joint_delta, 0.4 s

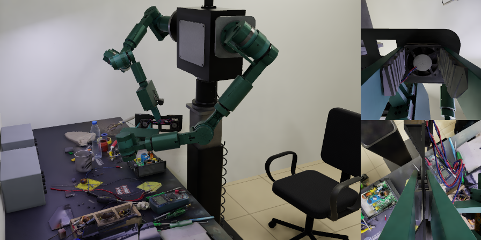R joints -39 103 39 -68 56 102 -72, 240 50 365, -32 18 -93, 50 87 0, 4. L joints 52 92 -74 -42 -99 93 -79, 303 38 340, -51 -86 1, 86 -51 1, 38. Torso joints 161. Base. Camera 775 1422 900, -40 -85 -34, -91 42 0

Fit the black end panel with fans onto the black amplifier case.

R500500500500500501503496 L503500500499501496492513 B500500500
